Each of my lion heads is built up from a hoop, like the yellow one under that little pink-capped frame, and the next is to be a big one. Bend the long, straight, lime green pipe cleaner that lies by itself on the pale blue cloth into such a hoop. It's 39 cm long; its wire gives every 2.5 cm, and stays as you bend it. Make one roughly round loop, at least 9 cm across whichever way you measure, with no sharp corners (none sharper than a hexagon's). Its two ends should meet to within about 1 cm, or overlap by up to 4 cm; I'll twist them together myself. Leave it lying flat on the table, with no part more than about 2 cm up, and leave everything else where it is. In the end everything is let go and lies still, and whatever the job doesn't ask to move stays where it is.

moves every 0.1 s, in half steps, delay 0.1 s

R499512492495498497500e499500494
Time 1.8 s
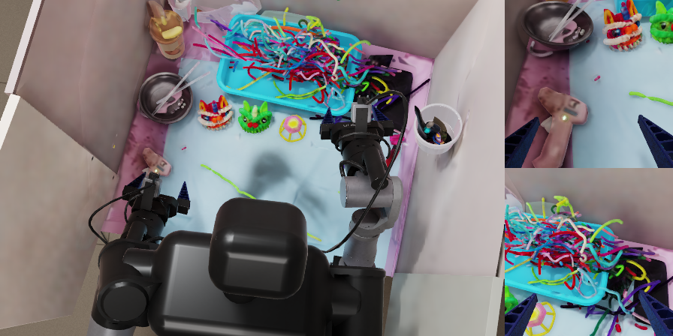C581 R555869348494558581600501507104e556865241 L440902309515560579598504479103e420837192

R493546467485490484500e498502478
R485592430473480470500e498502452
R477624392459470462500e497500432
R471638359451460457500e495496420
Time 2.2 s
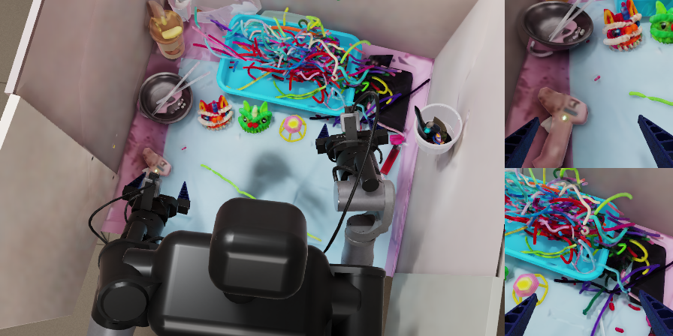C581 R553881338496570572597487518104e555865236 L440902309515560579598504479103e420837192

R469634331447452458500e492490410
R466622311443448461500e489484405
R465600309444448466500e488478411
R465574317450448476500e487474417
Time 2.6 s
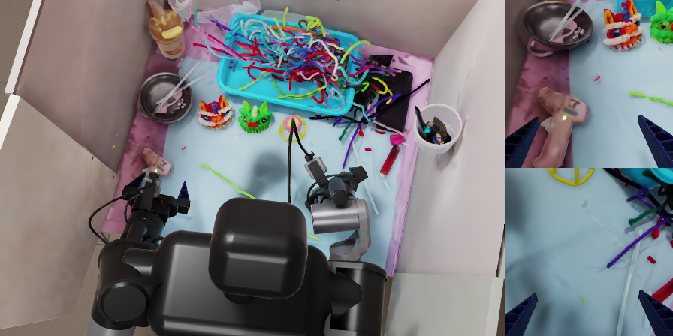C581 R547910298503594534573474563104e553862217 L440902309515560579598504479103e420837192

R470550339457456485500e488472427
R475530372466466489500e489476445
R484514424479480493500e493484467
R493504471492492499500e498494486
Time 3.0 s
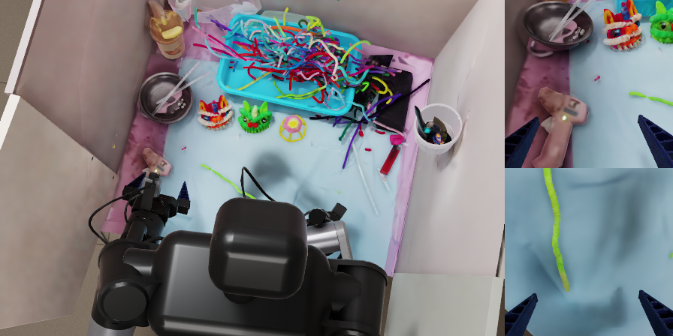C581 R543917274506599513554486583104e551858206 L440902309515560579598504479103e420837192

R499502492
hold
hold
hold
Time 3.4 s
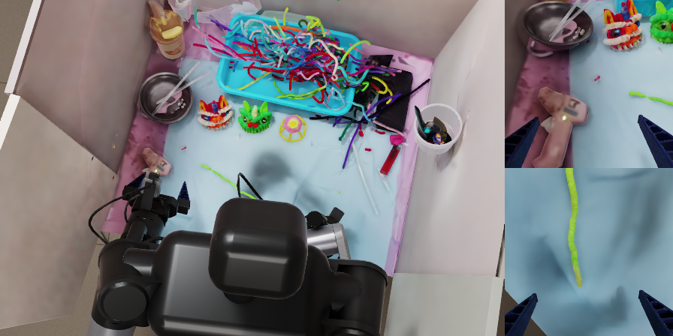C581 R542917271505599511552488584104e551857204 L440902309515560579598504479103e420838193

hold
L504502501498502502500e500504502
L517510503497508505500e500512510
L534518509496516511500e499526520
L548530508492526515500e501538532
L562534510489534520500e503548542
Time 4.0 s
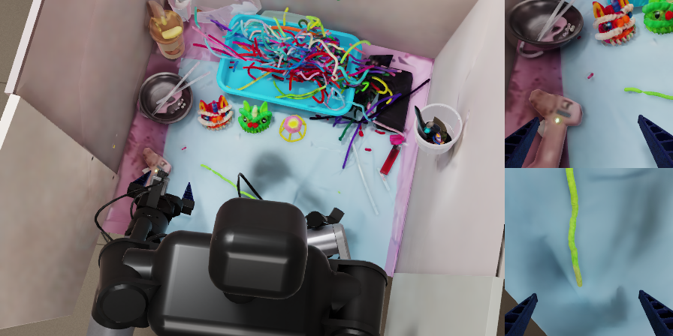C581 R542917271505599511552488584104e551857204 L446906310519564574594511467103e420842197

L571534511488538526500e505554554
L577530514489546530500e506558564
L577528512489552532500e507558572
L571520511492554536500e510554577
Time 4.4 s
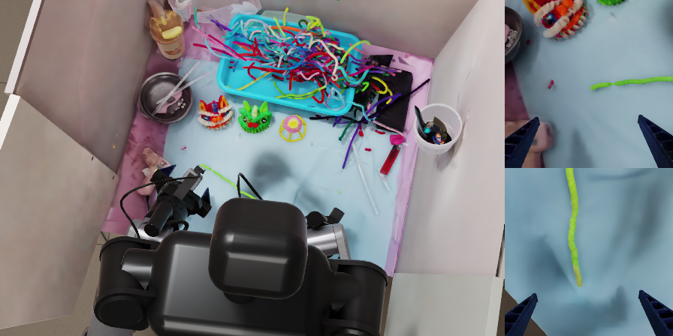C581 R542917271505599511552488584104e551857204 L460913311525576561574526438103e421853209

L566514510492556540500e513550583
L558504509495556541500e516544587
L548496508496556541500e518538586
L536490508496552541500e520530586
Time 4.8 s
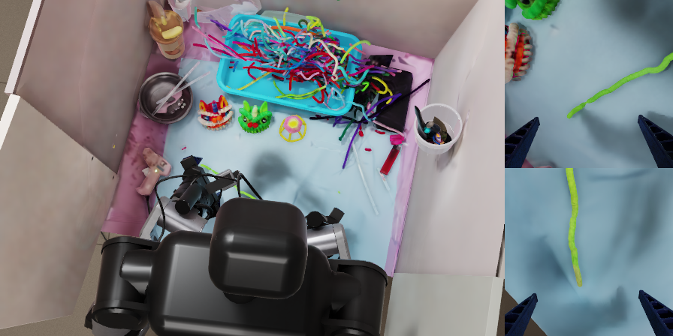C581 R542917271505599511552488584104e551857204 L471916312522586546532539414103e424862225

L524484510496546541500e521524582
L518478509498542539500e520518576
L512476510499536535500e518510564
L506478509500530528500e516506552
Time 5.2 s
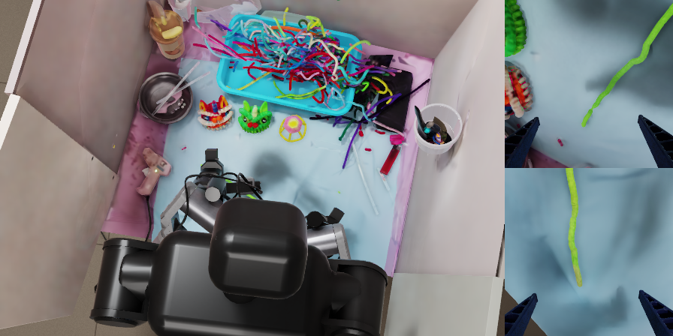C581 R542917271505599511552488584104e551857204 L474912313509591540493540409103e427866240

L503482508499522520500e512504537
L501490504500512512500e508502523
L502496502e502500510
hold
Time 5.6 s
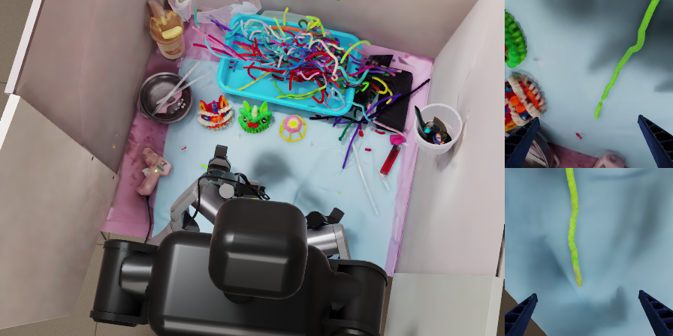C581 R542917271505599511552488584104e551857204 L474910314504592539480539410103e429866246

hold
hold
hold
R488508502500502500460 L494520503491504509460
R480514503498504498460 L489536506482506515460
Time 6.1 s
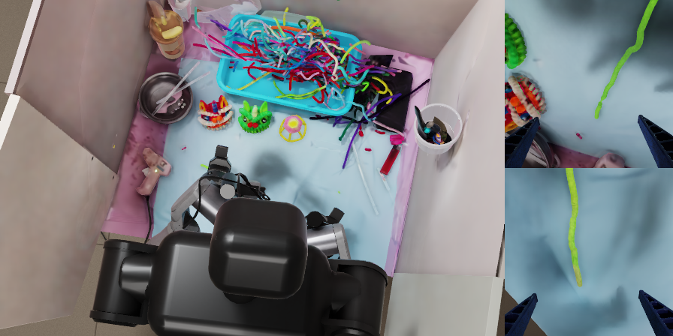C581 R542918271506599511552488584097e551857204 L474911314503593538478538410096e429866247

R476516502496504501460e512512524 L489536510482506515460e496496563
R486508502498502500460e528510522 L493520507491504509460e481492556
R492506503498500498462 L493514509495504509463
R488508502498500500477 L496518503491504508479
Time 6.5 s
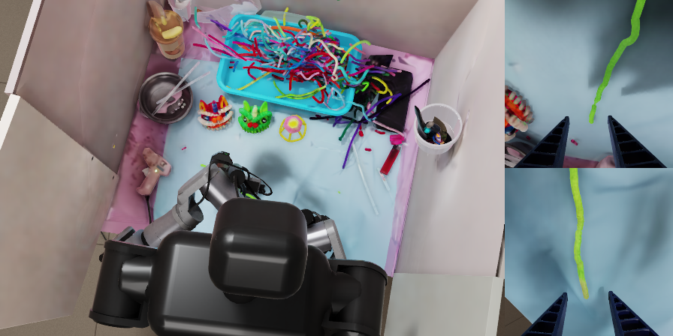C581 R538920272506599509554489583028e553859208 L472917315495596528472526408027e428865258

R488508502498502500492 L496518503491504508493e491490542
R490506502e517506518 L497514505493504505500e483488547
R490506504e523506519 L495512507495504507500
R494506503 L496512503495502505500
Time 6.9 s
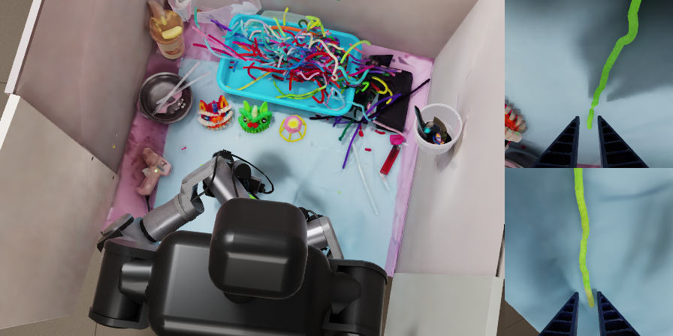C581 R536921272506599508555490583021e553860209 L471920315492597524469520407021e427864264

R492504501 L498512500495502505500e491488534
R492504501498502500500 L498510502495502505500e487484543
R492504503e515504516 L497506507497504505500
R496502503e518502513 L500504502
